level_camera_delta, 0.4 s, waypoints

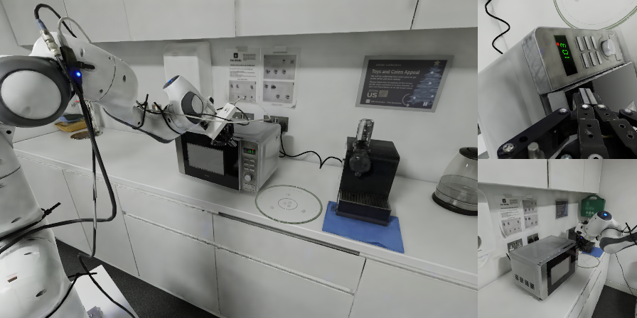R -25 339 889, 56 75 36, -59 66 -46, 1. Camera 580, 0 42 91, 100 1 0

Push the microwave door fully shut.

R495500496500498500501
